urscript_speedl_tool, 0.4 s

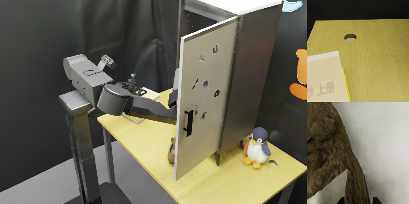R 293 970 1583, 51 79 33, 19 27 -94, 21. L -82 1114 1787, 74 37 56, 59 2 -81, 99. Camera 1394, 0 56 83, 100 0 0

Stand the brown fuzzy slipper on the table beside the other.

speedl(in_tool([-0.014, 0.013, -0.062, 0.24, 0.70, -0.04]), a=5) # right
rq_move(255) # right
speedl(in_tool([0.000, 0.000, 0.000, 0.00, 0.00, 0.00]), a=5) # left
rq_move(3) # left
